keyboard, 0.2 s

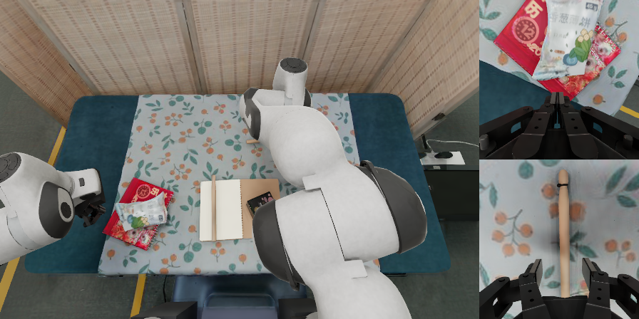R 130 808 479, 0 100 0, 10 0 -99, 48. L -424 726 161, 0 100 0, 39 0 -92, 1. Camera 878, -1 91 41, 100 1 0

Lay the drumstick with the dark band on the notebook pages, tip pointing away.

R> x1 L> x1
